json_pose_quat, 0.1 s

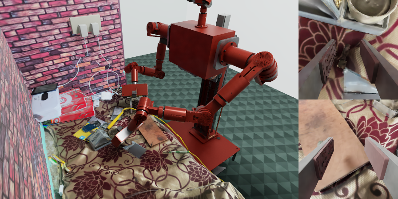R 362 -108 63, 38 63 -68, 82 -57 -7, 43. L 547 30 25, 17 -50 -85, -94 -33 0, 33. Camera 819 717 793, -46 -68 -56, -83 56 0
{"right": {"position": [0.362, -0.108, 0.063], "rotation": [0.213, -0.818, -0.413, -0.339], "gripper": 0.043}, "left": {"position": [0.547, 0.030, 0.025], "rotation": [0.159, 0.783, -0.558, 0.224], "gripper": 0.033}}

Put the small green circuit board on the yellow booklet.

{"right": {"position": [0.355, -0.097, 0.058], "rotation": [0.206, -0.815, -0.417, -0.345]}, "left": {"position": [0.547, 0.031, 0.023], "rotation": [0.160, 0.785, -0.555, 0.223], "gripper": 0.031}}
